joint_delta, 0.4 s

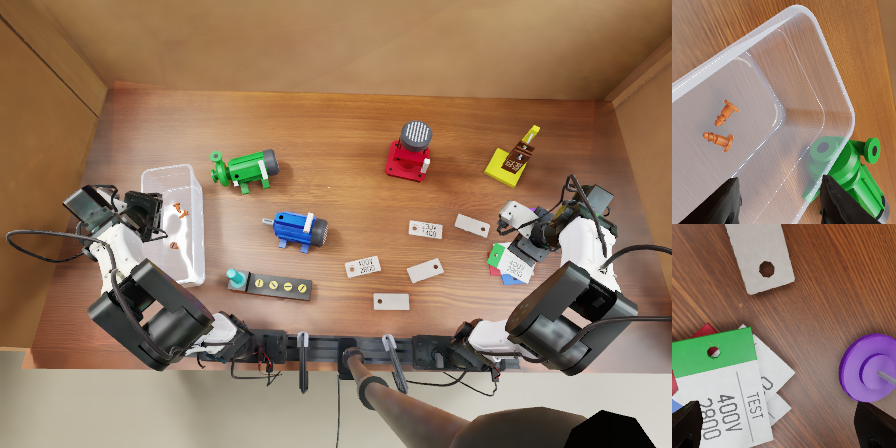R joints -36 88 55 -43 -11 -91, 265 -404 95, 30 2 -95, 78 -58 23, 74. L joints 48 85 52 -22 28 -33, 302 469 143, 69 7 -73, 70 -32 63, 37. Camera -37 23 930, 36 2 -93, 4 -100 -1

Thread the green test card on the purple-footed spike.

R512557538407603430501 L500500500500500500501
